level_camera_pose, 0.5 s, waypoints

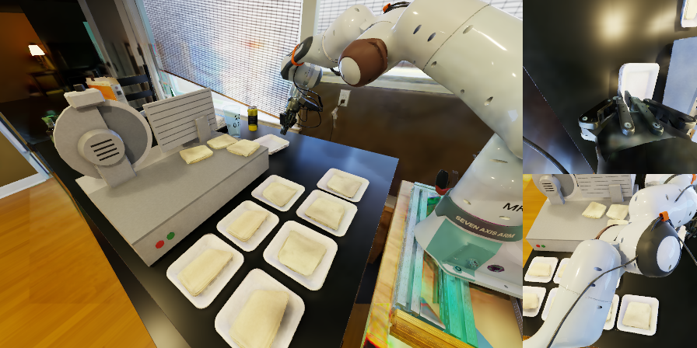R 99 413 919, -35 88 -31, -65 -47 -59, 12. Camera 473, -2 59 80, 100 4 0
R525603480465588469435453441012

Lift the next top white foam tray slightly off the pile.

R521608479464588469433453443012
